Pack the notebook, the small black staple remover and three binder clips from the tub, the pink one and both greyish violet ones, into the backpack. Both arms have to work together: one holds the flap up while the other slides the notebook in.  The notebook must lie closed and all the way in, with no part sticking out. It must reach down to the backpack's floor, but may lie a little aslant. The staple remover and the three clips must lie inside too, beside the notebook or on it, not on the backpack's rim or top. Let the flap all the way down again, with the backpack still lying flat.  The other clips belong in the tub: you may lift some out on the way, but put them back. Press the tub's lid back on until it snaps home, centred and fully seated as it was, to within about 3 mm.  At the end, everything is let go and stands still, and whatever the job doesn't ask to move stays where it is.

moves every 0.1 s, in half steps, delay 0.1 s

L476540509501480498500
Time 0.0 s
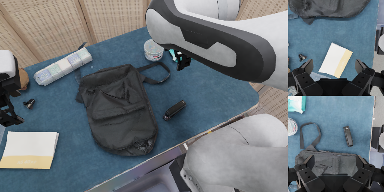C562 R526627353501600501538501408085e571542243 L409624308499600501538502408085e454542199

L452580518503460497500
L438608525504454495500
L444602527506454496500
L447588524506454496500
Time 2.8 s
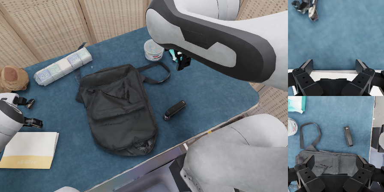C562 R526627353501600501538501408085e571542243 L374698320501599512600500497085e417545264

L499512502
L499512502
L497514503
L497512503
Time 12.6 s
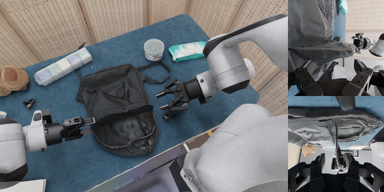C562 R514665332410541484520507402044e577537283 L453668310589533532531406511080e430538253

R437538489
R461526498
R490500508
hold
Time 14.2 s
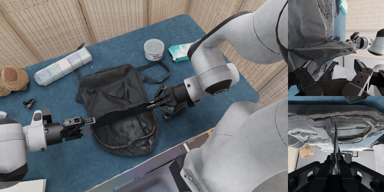C562 R505671330411542483522507403005e568536291 L453668310589533532531406511080e429538252

hold
L454492477500496500500
L406482455500492500500
L372482444500472500500
L379488452500458500500
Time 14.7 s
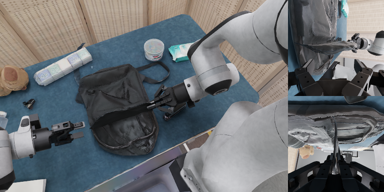C562 R505671330411542483522507403005e569536290 L436666304585533540530406514080e426537247

R497480503 L399504441499452502500
R496462505 L403506429499454502500
R495446506 L408504412500454500500
R498450504 L419506404500458500500
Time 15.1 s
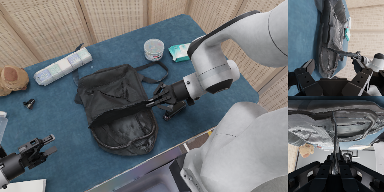C562 R504664332411542483522507403005e577537283 L415667290565535568524406525080e422536234

R498456505 L434512395500462500500
R494456508 L437512392502462501500
R494454513 L449518385503464499500
R494456513 L455522383501464498500
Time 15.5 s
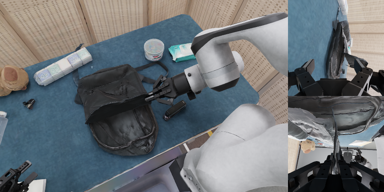C562 R503655333411542483522507403005e586540271 L401670268542535584516406531080e414540232

R494462513 L470530383505464498487e356572588
R494466513 L479532387514464498487
R496476509 L496540384519464498477
R497482507e493500486 L499546381519466498486
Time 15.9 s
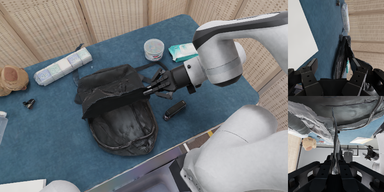C562 R502649336411542483522507403005e589541265 L397678243518529594506404528067e389555238

R501490503e491498491 L504550385519464498473
R501494503 L509554390521464498482e428620344
L506570430522478499489e454622360
L502582466526490501500
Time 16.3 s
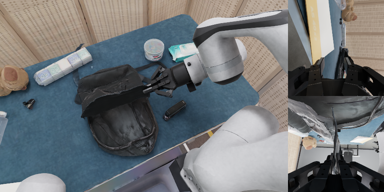C562 R502647336411542483522507403005e588541264 L399690221494516598499401516040e370580216

L498566495522500501500
L497546497514498502500
L497510492506498501500
L496498494
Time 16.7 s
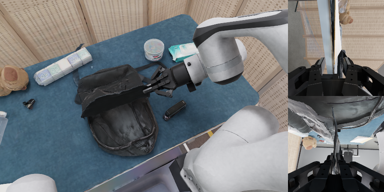C562 R502647336411542483522506403005e588541264 L399700220493506600500400506039e366596204

hold
L499498502
L497498501
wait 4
L498502528500498500493
L498506558500500500493
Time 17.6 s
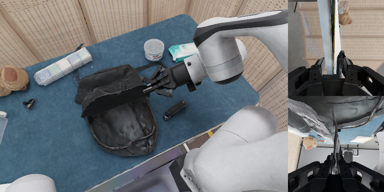C562 R502647336411542483522506403005e588541264 L399700221493504600499400504037e366595204

L498508563497500501489
L498508548497502501493
L497502516498498499495
hold
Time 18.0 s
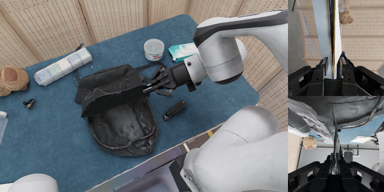C562 R502647336411542483522507403005e588541264 L398701231494504600499400504025e365594209

L501502498497498501475
L500502500499500502475
L500502500500500500478
L502502501500500500487
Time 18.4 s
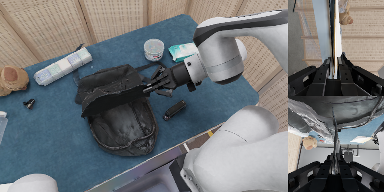C562 R502647336411542483522507403005e588541264 L398701231493505600499400505006e365594208

L502502501498500499494
L500502500498500499494
L500502500498500499494
hold
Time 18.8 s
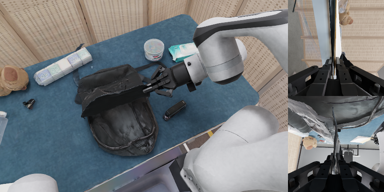C562 R502647336411542483522507403005e588541264 L398700231493505600499400505006e365593209

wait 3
L501482498500502500494
L502462495
L500410504499510502494
L495374515499514502494
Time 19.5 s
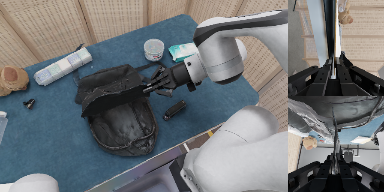C562 R502647336411542483522507403005e588541264 L399694230496507600499400507006e368585212

L490368522499516502494e565356556
L494390519500512500494e571380541
L501428507502508501494
L503448503
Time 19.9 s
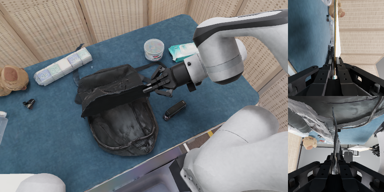C562 R502647336411542483522507403005e588541264 L397673234504508600501400508006e378565221

L501474503
L501486503
L503492499
L503492499
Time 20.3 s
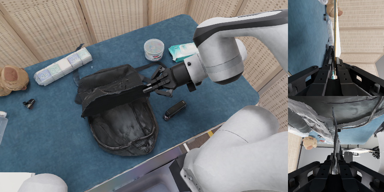C562 R502647336411542483522507403005e588541264 L397670235505508600501400508006e381560222

L503492499
L503492499
L501494498
hold
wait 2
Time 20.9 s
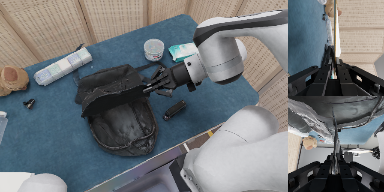C562 R502647336411542483522507403005e588541264 L397670234505507600501400507005e382560223

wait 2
L505494527497524501494
L510488555494546504494
L507484576491558505494
L508484574492552503494
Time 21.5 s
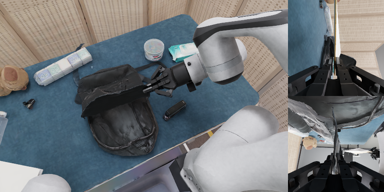C562 R502647336411542483522507403005e588541264 L398667244532510594506401509005e387555231

L521494560492550503494
L522498558491552505494
L530508564491552505494
L535512564491552505494
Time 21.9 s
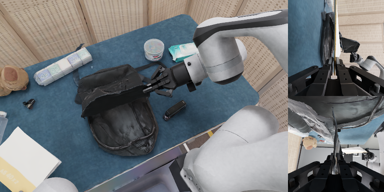C562 R502647336411542483522507403005e588541264 L403666256565516574513401510005e396548242

L543522559491550505494
L547528561491552505494
L551530556492552503494
L555530554492552503494
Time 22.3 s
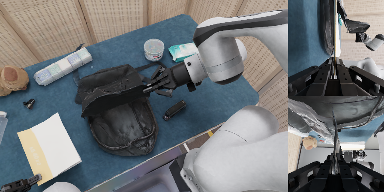C562 R502647336411542483522507403005e588541264 L413671268588522543520402509005e402547253

L561530550495532502494
L571532548498514499494
L581530539500502496494
L585530535500504496494
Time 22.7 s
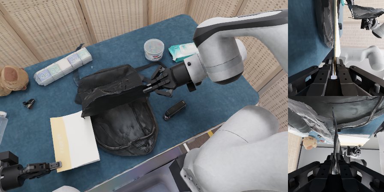C562 R502647336411542483522507403005e588541264 L428677277594521528520402507005e405549263

L584528543502504496494
L581526544502502495494
L576520546501500494494
L572518548499498493494
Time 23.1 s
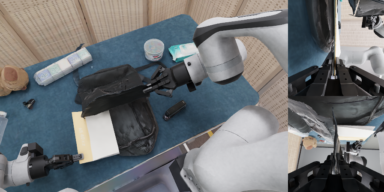C562 R502647336411542483522507403005e588541264 L444681286595517526516401506005e408553270

L564512558497498497494
L559512560495498498494
L544510566489496499494
L537508569487494500494
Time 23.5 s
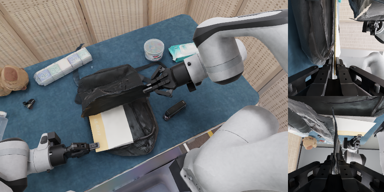C562 R502647336411542483522507403005e588541264 L456683298595515526513401510005e411555276

L523508565490494502494
L516504558492494503494
L505504551490494502494
L502504549492494503494
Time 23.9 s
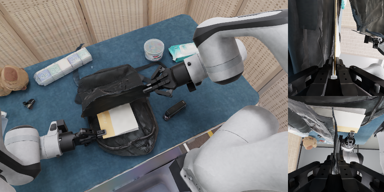C562 R502647336411542483522507403005e588541264 L459684310594518529513402517005e415555279

L502502529
L504502511
L501500498498498499520
L500500500498498499520
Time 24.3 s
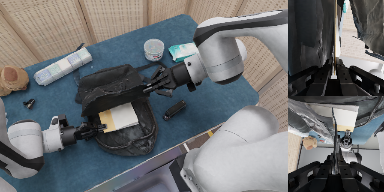C562 R502647336411542483522507403005e588541264 L459684314594519530514403518007e417554279

L500500500500498500519
L503502499500500500510
hold
hold
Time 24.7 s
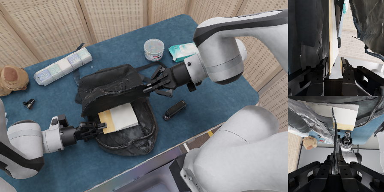C562 R502647336411542483522507403005e588541264 L459684314593519530513403518026e417554279

hold
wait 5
L484502491501500522500
L472506479500502544500
L455486464501502547500
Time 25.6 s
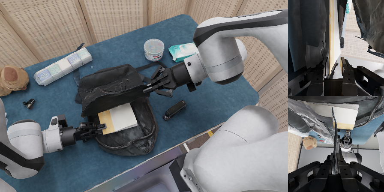C562 R502647336411542483522507403005e588541264 L456686312590533529529406518026e419550273

L449472457502502534500
L429466463503512532511
L421454475502524538511
L421442486502530543518
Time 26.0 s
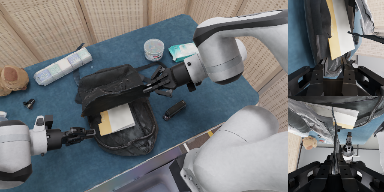C562 R502647336411542483522507403005e588541264 L443680306580556523555417511036e428539252

L423446480502528543510
L423460480501528540519
L423466491501528540511
L410476518500526539517
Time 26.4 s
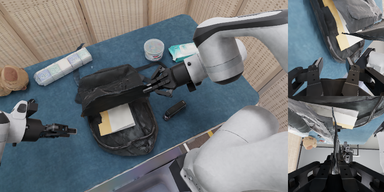C562 R502647336411542483522507403005e588541264 L427670304563577510578437494055e435534234

L399482538500524538508
L394500559500522533512
L397512572502522529505
L401520582502522529509
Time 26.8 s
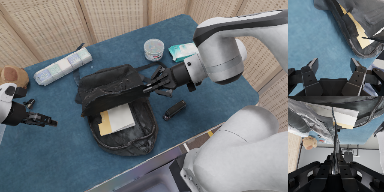C562 R502647336411542483522507403005e588541264 L406669316542591503589459479069e433535239

L399516582502520529505
L400512580501520531508
L400514580499520530505
L400518580499520530508
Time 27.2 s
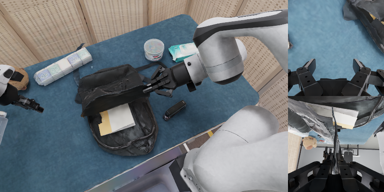C562 R502647336411542483522507403005e588541264 L385672334521598500591480465078e426539255

L395518580502520529505
L404528551502514525500
L416540525500512520500
L440536506499508513500
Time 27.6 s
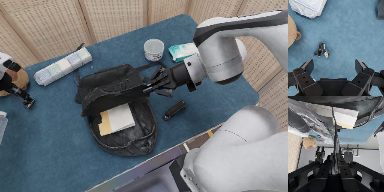C562 R502647336411542483522507403005e588541264 L367678346504600500589497454083e421545267

L456522509500506509500
L480502504
L490498498
L496500494
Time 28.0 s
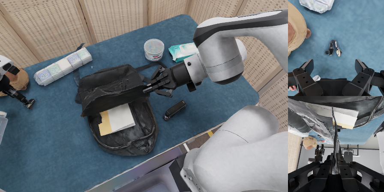C562 R502647336411542483522507403005e588541264 L362680347500600500588500452083e419548271

L496500494
L495498496
L495498496
L497498497
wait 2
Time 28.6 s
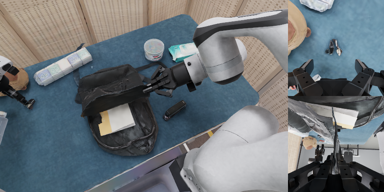C562 R502647336411542483522507403005e588541264 L361680347500600500587500451083e418550273

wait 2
L499538502500494500500
L499574506500490500500
L498588510502492501500
L499570513
L498538510501498498495
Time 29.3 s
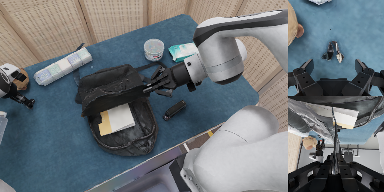C562 R502647336411542483522507403005e588541264 L361695347499600500590500456083e415554278

L498532504501498498495
L498524504
L500510504
L500498504501500498460
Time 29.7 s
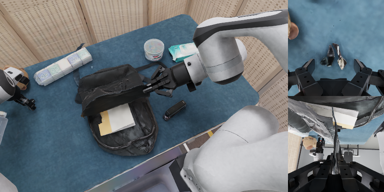C562 R502647336411542483522507403005e588541264 L361699347500600499590500456078e414557281

L500498504500500500460
L501500503500500500460
L501502503500500500460
L499502502500500500460
